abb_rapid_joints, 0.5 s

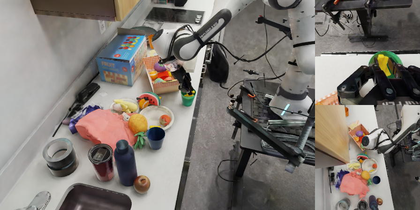R joints 0 26 16 -105 -6 102 19, 484 131 87, -48 -10 -87, -4 99 -10, 29. Camera 378 1057 850, 21 -70 -68, -96 -29 -1
MoveAbsJ [0.1,26.4,16.0,-105.2,-5.6,102.0,18.6], vmax, fine, tool0;
g_MoveTo 29.0;

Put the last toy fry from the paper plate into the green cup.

MoveAbsJ [0.5,26.6,15.6,-105.0,-5.9,102.3,18.3], vmax, fine, tool0;
g_MoveTo 28.8;
